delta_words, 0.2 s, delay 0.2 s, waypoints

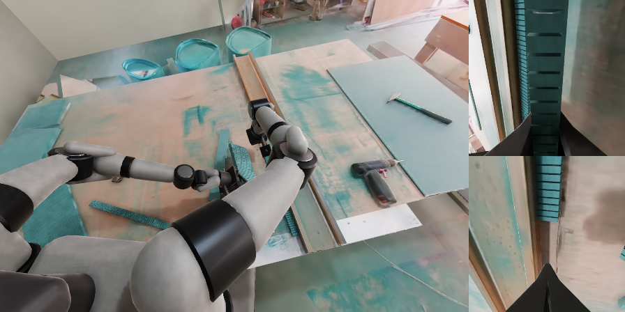R 69 655 491, 17 96 22, -96 22 -20, 0. L -19 655 285, 70 70 14, -68 71 -17, 16. Camera 733, -7 84 53, 100 9 0

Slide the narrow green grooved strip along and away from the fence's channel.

R right 1 down 13 away 12 tipleft 1 L left 19 up 11 away 5 tipaway 0 close 14
